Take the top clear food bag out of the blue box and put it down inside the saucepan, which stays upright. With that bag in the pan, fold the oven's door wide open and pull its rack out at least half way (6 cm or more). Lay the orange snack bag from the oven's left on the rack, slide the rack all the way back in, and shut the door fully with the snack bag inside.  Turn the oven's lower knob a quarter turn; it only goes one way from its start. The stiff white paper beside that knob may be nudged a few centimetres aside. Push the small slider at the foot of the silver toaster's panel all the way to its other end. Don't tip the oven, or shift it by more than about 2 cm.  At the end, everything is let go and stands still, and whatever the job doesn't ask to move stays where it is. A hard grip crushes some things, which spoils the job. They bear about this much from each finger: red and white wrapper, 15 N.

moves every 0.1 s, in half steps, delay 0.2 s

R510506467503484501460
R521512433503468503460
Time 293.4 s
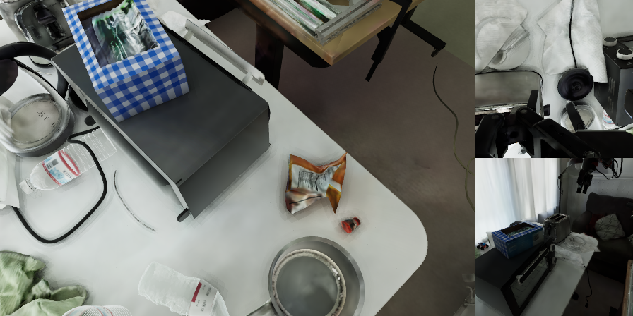C563 R433551436502598481562484423088e541485497

R533520389506448504460
R538526360506436506460
R537528345507430508469
R534526342507428508474
R532524343507426508490
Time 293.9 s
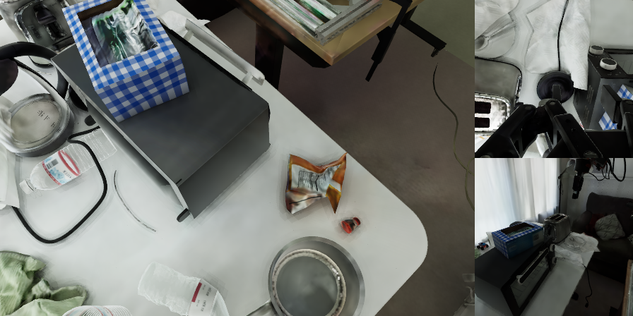C563 R440555418504599485582488444032e537484494

R529522346507426508500
R529522346507426508500
R527520347507426508500
R527522345508424510500
R524522343508424510500
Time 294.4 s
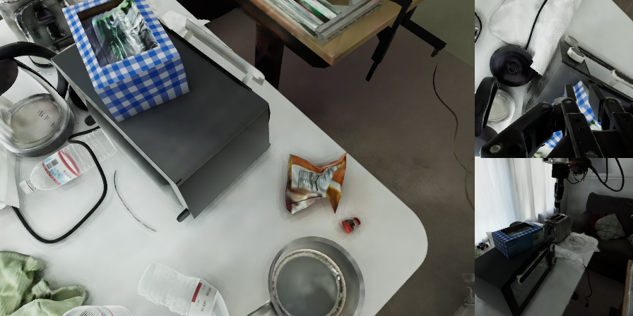C563 R450561390506599491599493487022e528484482

R524522343508424512500
R523522342510426511500
R518518358510432511500
R517516371510440509500
R505506418506460506500
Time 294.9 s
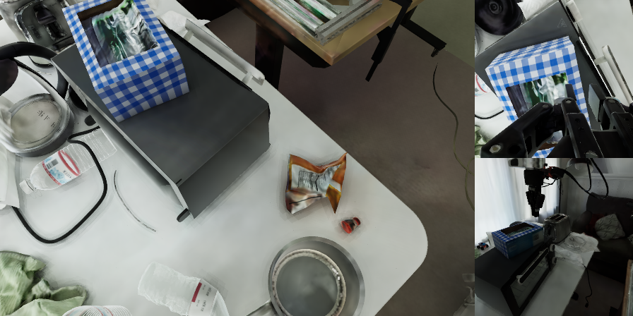C563 R458566362503600497594499533022e520487466

R496498457506476504500
R487490488503488503500
R486484503503494503500
R490484508503496503500
R490488508
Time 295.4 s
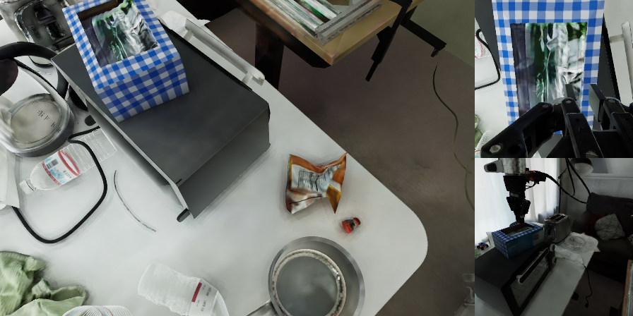C563 R459569351501600499588499547022e516491456

R494492506
R495496504
hold
hold
hold
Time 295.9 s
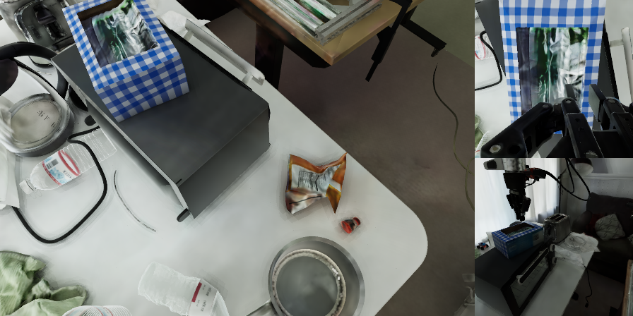C563 R458567352500600500587500549022e515491456

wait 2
R501526496
R498550494500504500500
R497568492
R497574491498506501500
R497564492498506501500
R500552494498506501500
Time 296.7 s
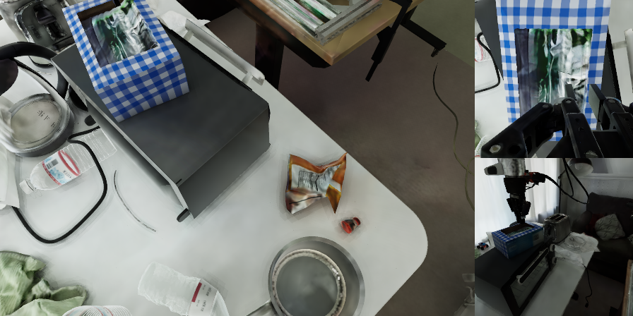C563 R458574351501600502587499549022e515492455

R501540497496506501500
R501532497497506503500
R502522499497506503500
R504522499497506503500
R504522499496506501500
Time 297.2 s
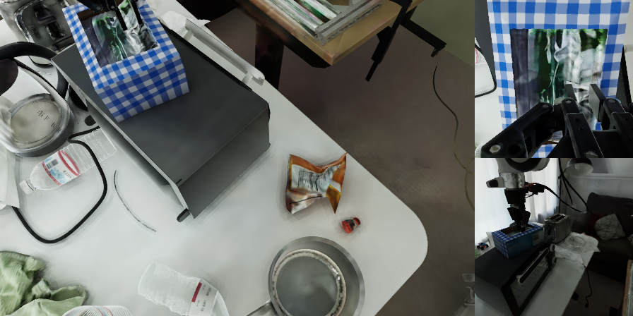C563 R457581351501600502587498549022e513493453

R503524497496506501500
R503528497496506501500
R501526497496508501500
R502522499496508501500
R504514499496508501500
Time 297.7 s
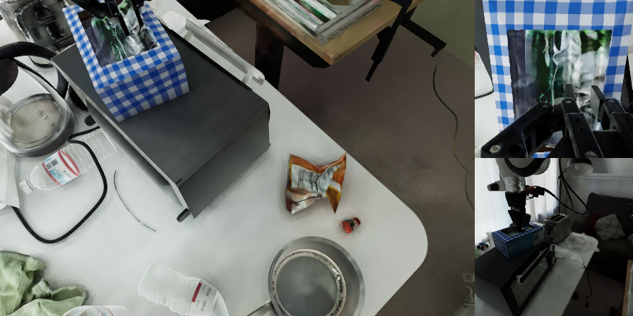C563 R457584351501600502587498549022e513493452

R504510499496506501500
R503506497496506501500
R503506497496506501500
R504506499496506501500
R504504501
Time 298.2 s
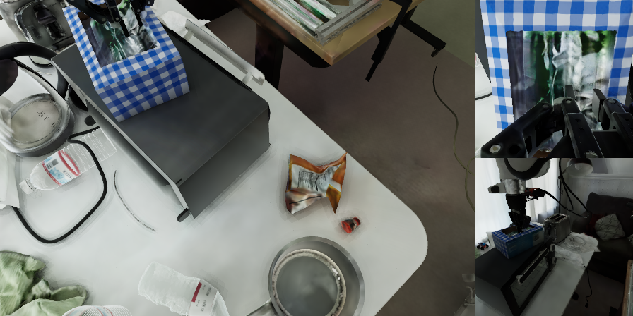C563 R457585350501600501588499548022e513493452

R505500502
R506496504
R505494502
R505492502
R505494502
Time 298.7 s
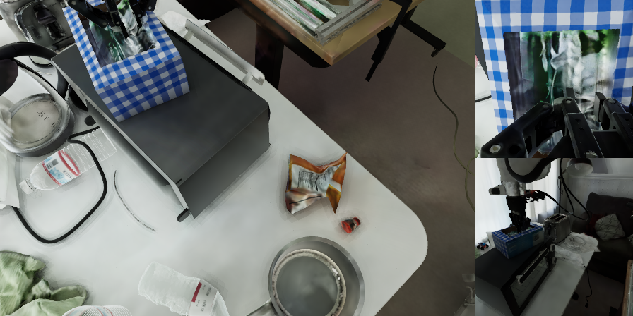C563 R457587350500600501589500546022e513493452

R505496502
hold
hold
hold
hold
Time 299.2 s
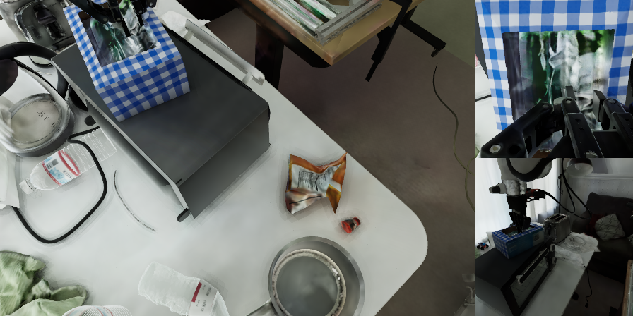C563 R457586351500600500589500546022e514493453

hold
R499502498500500500478
R499502498500500500478
R499502498500500500479
R499500498500500500488
R499500498500500500488
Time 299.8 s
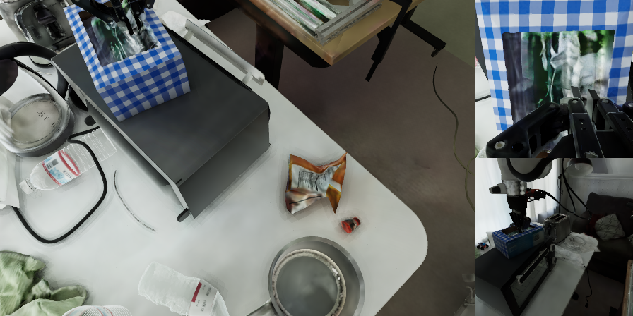C563 R458586351500600500589500546011e514493453

R499500498500500500488
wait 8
R496488501
R494476506
R494446506
R496420508
R497398510
R499390509
R518398496499498496490
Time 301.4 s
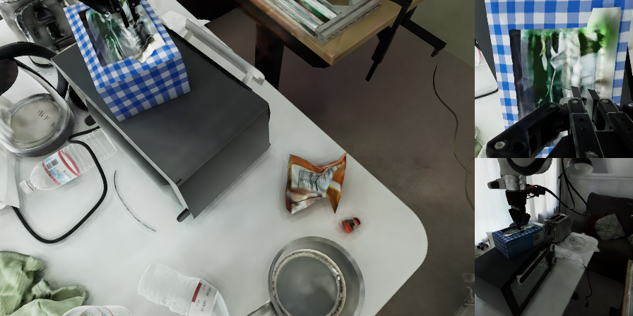C563 R457580350499600500589501546011e514492454

R534410482495498493490
R560446464490496491490
R577474454489496487490
R586496449487496488490
R567502460490496489490
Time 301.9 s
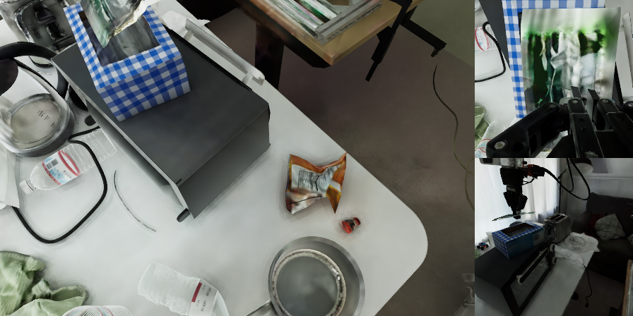C563 R462564347501600496588501547011e516491456

R564508459488498489490
R568510457486498490490
R575512453483498489490
R565510462486498490490
R568510464486496490490
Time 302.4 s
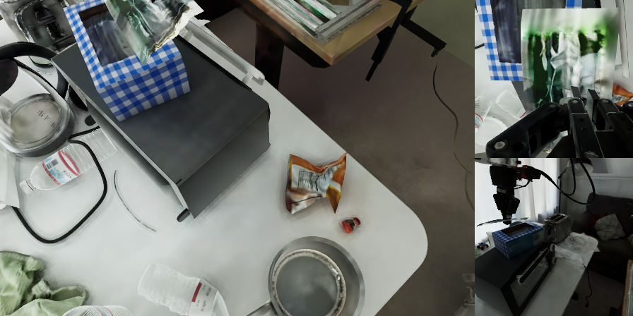C563 R475564338507599488587500549011e518491455

R569508461486496490490
R578508456483496489490
R564506465486498490490
R566508464486498490490
R567508462486498490490
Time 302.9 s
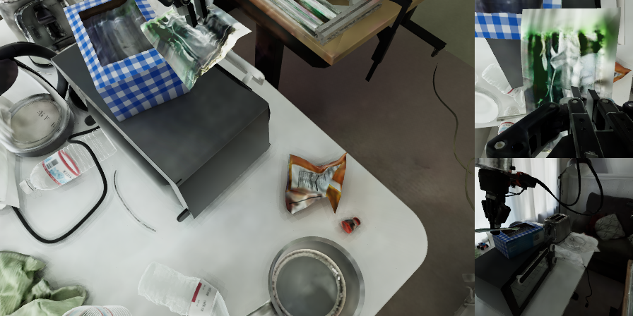C563 R488566328513597480586500551011e520491455

R575508455483496489490
R563508463488496489490
R561514457489498491490
R559520450487500492490
R565528437486500490490
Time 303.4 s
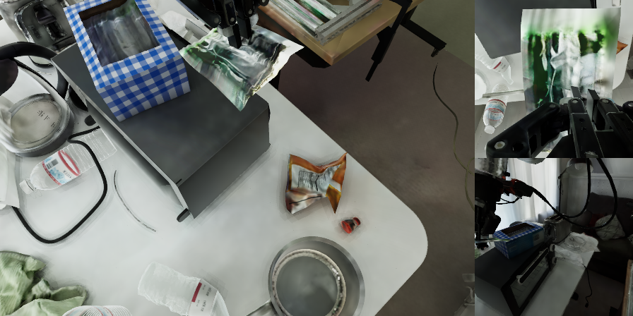C563 R501567321518594472585500553011e521491454

R554528447489500491490
R550536442490502491490
R546540437490506491490
R547546429489508491490
R540538439491506493490
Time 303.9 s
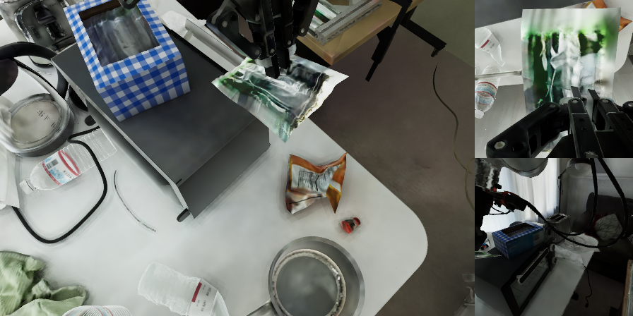C563 R512571312521591465585501553011e522492450

R535544435491508493490
R531548430493510492490
R530552422493512492490
R524546430494508494490
R521550425494508496490
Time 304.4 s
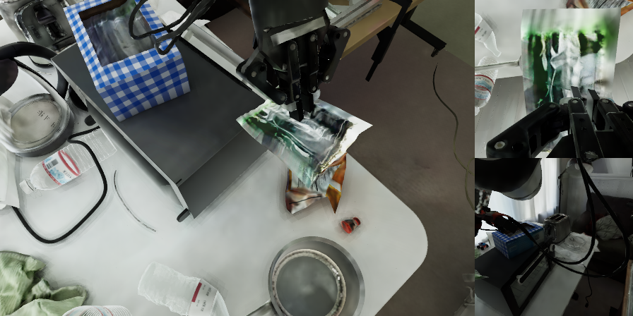C563 R519579302522589459588501548011e522496443

R519554421494510496490
R517558416495512498490
R513550428496510499490
R512554426496510501490
R511556422494512502490
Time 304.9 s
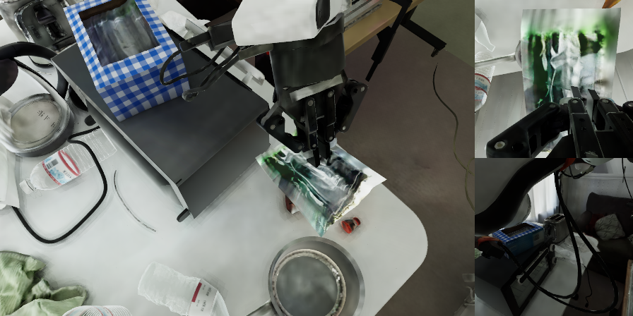C563 R526590290522586454591499541011e521503433

R511562416494514502490
R507554428496510501490
R508558425496510501490
R507556423494510502490
R507554423495512504490
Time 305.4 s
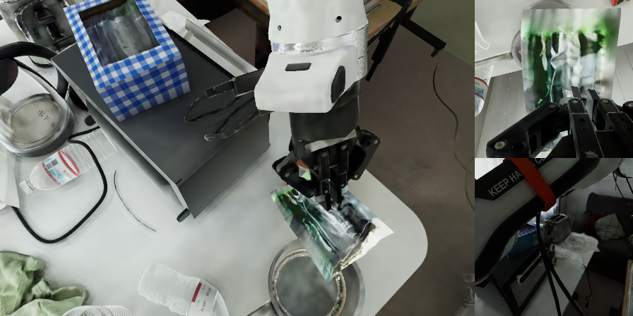C563 R530599281520585451594498535011e523511425

R509552427495510504490
R504538444497506503490
R499532449497506503490
R495526455497506503490
R493524460498506505490
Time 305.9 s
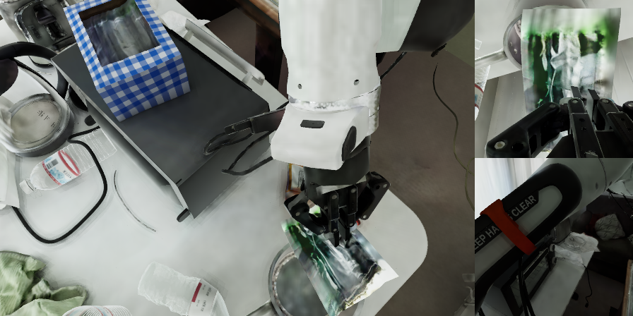C563 R533607271518583448596497529011e525521417

R496522463498504505490
R497522467498502505490
R496522470498502505490
R494520470498504505490
R492520471498504505490
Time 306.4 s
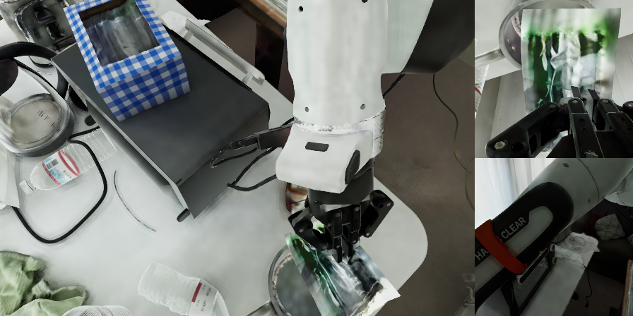C563 R534610267517583447596497527011e526526413

R493518473498502505490
R492516477498502505490
R490512482498502505490
R488510485498500507490
R490508489500500506490
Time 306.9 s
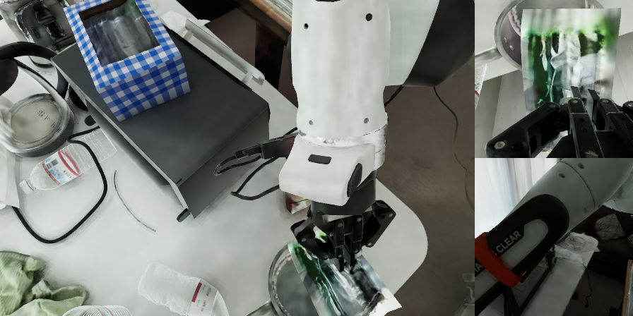C563 R535612264517582446597497525011e527529412

R490506489500500506490
R490506489
R490508491
R494508494
R497506497
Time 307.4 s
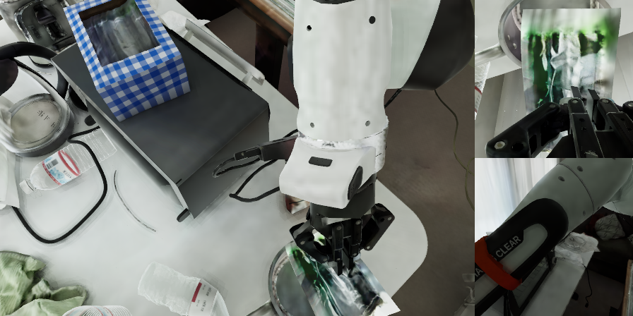C563 R534613263515582445597499525011e528530411

hold
hold
R501496504
R501496504
R501498504
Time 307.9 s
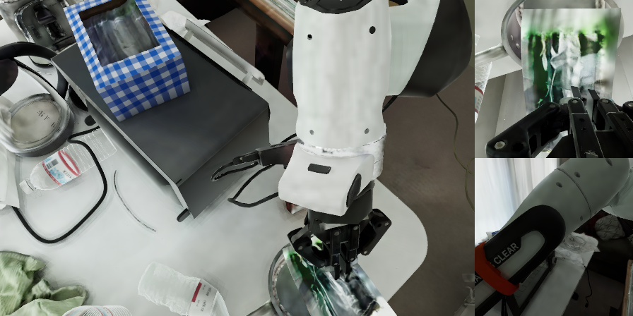C563 R534614262514582445597500525011e528533410

R499500504
R499500504
R499498504
R499498504
R501524504
R501548504
R501566504
R501576502
R498572501
R498566501
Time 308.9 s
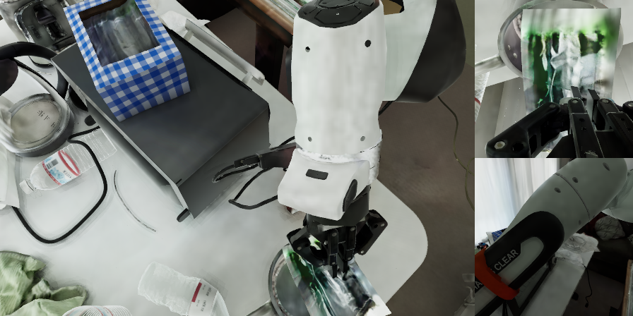C563 R534620263515584447597499525011e528534409

R500544500
R500536500494498500490
R501530502494498500490
R501530504494498500490
R501524504496496499490
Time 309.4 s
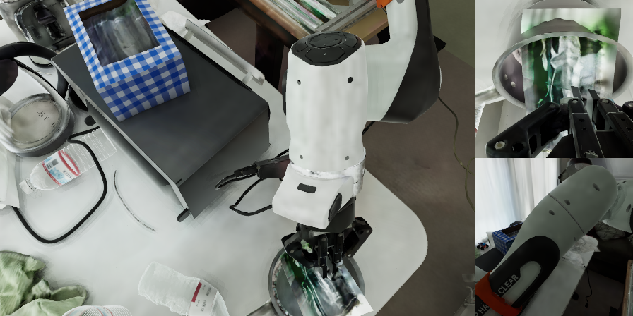C563 R533630264514584447597499524011e528539408

R501524504496496499490
R501520502496496499490
R501520502494496500490
R499522503494496500490
R499524503494496500490
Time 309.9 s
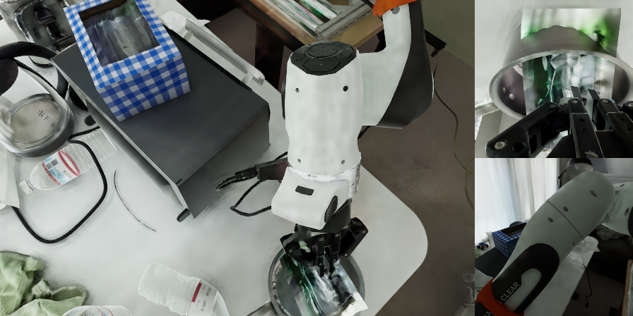C563 R533633265513584447597499523011e528540407

R499522503496496499490
R500516500496496499490
R500510500495496498490
R499504498493496498490
R499502498493496498490
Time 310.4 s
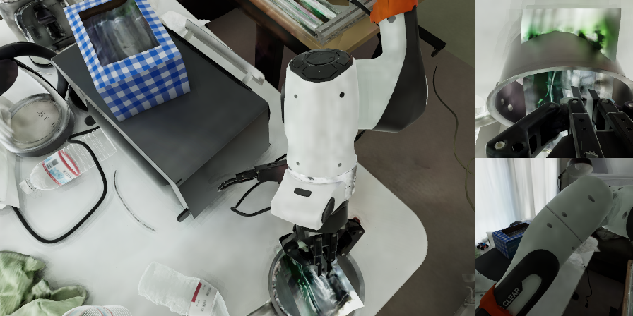C563 R533637265513584447597500523011e528541407

R499504498496496499490
R498504501496496499490
R498504501
hold
hold
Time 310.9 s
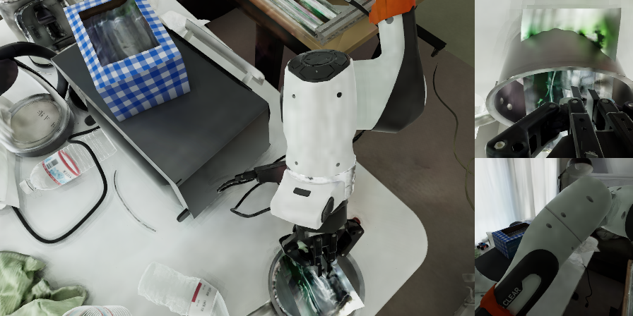C563 R533637265514583446597500524011e527542407

hold
hold
hold
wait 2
R502498499500500500514
R502498499500500500509
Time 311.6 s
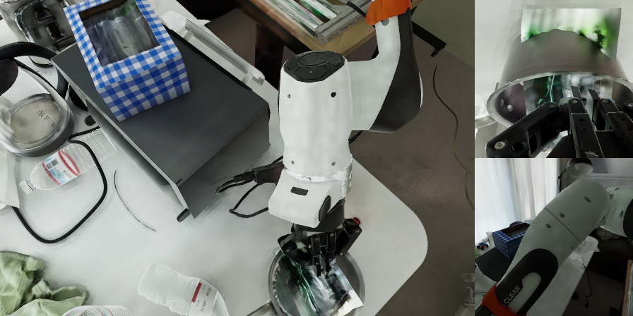C563 R533637265514582445597500525011e526542407

R502498499500500500509
hold
hold
hold
hold
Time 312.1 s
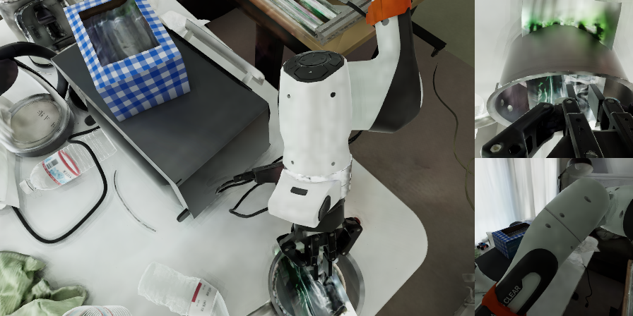C563 R533637265514582445597500525020e526542407

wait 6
R493474511
R493450522
R491428535
R490416550
R491418567505498502500
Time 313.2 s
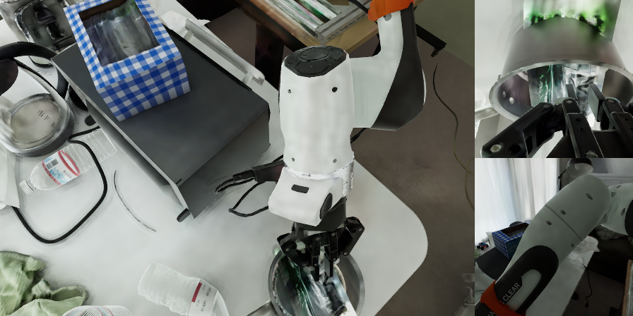C563 R533632265514581444597500525020e526538408

R495422578506496506500
R513456593512490517500
R530486604518484528500
R546516607522480539500
R555534604522478545500
